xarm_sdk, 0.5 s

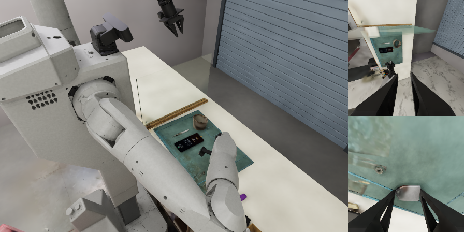R 421 -339 264, -1 -1 -100, 89 46 -1, 56. L 479 92 801, 33 -24 -91, 94 -1 34, 29. Camera -111 -728 1214, 41 60 -68, 82 -57 0
right.set_servo_cartesian([421.4, -339.5, 264.2, -179.5, 0.2, 117.2])
right.set_gripper_position(533)
left.set_servo_cartesian([478.8, 91.8, 801.2, 159.4, 12.9, 84.5])
left.set_gripper_position(277)

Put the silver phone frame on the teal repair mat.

right.set_servo_cartesian([424.2, -338.0, 265.3, -180.2, -0.1, 117.2])
right.set_gripper_position(677)
left.set_servo_cartesian([478.7, 91.7, 801.3, 159.4, 12.9, 84.5])
left.set_gripper_position(283)
